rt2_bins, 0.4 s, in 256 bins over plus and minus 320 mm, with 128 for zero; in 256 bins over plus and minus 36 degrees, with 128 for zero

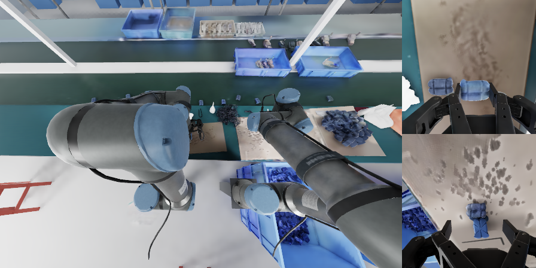R 351 -428 87, -15 -26 -95, 95 -29 -7, 87. L 339 99 42, 2 -4 -100, -100 -10 -1, 47. Camera 71 1 759, 37 3 -93, 2 -100 -2

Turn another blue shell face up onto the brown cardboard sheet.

0 128 127 127 127 126 131 0 128 129 126 132 130 127 232
